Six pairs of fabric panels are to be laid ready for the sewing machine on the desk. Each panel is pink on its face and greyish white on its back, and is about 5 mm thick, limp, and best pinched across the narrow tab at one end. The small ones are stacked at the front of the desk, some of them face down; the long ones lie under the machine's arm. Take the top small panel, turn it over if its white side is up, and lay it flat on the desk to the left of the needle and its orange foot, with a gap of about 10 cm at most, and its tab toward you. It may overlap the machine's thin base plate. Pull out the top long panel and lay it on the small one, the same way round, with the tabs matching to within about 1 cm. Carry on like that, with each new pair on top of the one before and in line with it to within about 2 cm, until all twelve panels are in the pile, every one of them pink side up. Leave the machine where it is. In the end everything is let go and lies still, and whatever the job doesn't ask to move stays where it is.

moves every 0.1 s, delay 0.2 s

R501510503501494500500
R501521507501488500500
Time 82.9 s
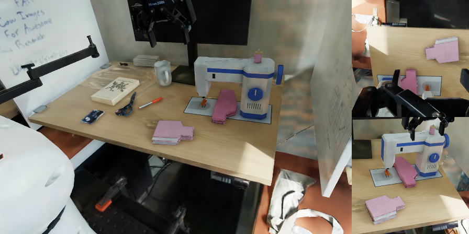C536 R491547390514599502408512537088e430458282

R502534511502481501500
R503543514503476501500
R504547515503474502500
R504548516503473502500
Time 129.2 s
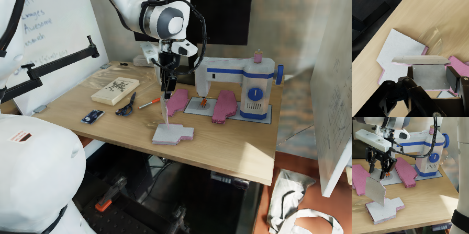C536 R476608437479598494467499594053e453478348

R503501525507481483490
R502501524507480484490
R502501523508479485490
R504502525509479485490
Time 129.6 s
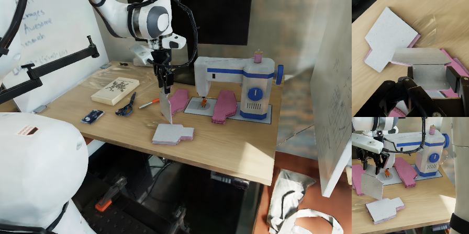C536 R475607446497600499449499586053e449478349

R506502528509479486490
R510504534510479486490
R512505540511479487490
R515507545511480488490
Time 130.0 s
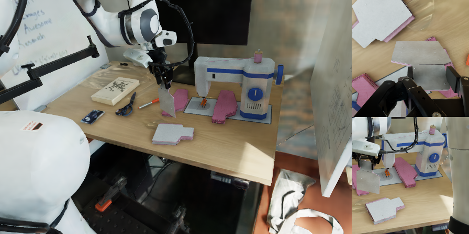C536 R475607453508599509433499574053e446479350

R517508548510481489490
R517507544508485490490
R518507547509485491490
R519507550510485492490
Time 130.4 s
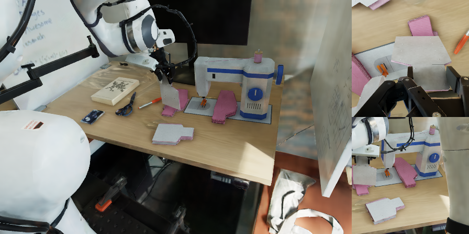C536 R477608465515596524420498559053e446483354

R519507548509486492490
R518509550509486493490
R517509553510485493490
R514509548509486495490
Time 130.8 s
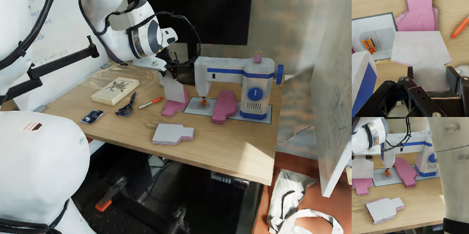C536 R481609477518592536412499547053e448489359

R507516523506491496490
R499523500504495497490
R492527482502497498490
R487531472
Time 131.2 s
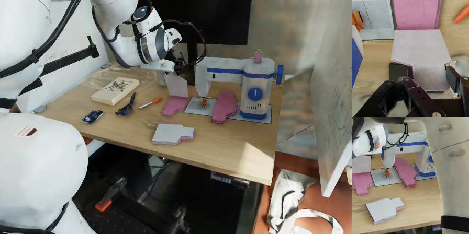C536 R484612486517588545407499537053e452496363

R487532466
R488533463
R492524471
R494526474
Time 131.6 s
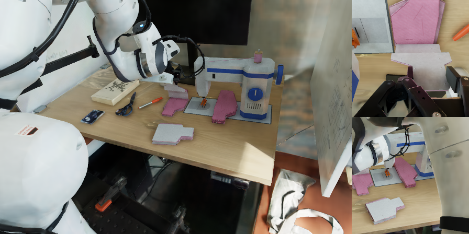C536 R479622478516587547406499533053e451497364

R496526477
R496527479
R497526481
R499519487
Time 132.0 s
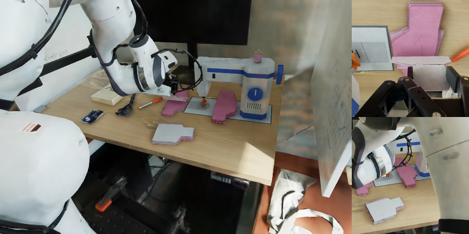C536 R476630470516587547405499533053e448498365

R501516491
R503513494
R503512495500503499490
R503512496500503499490
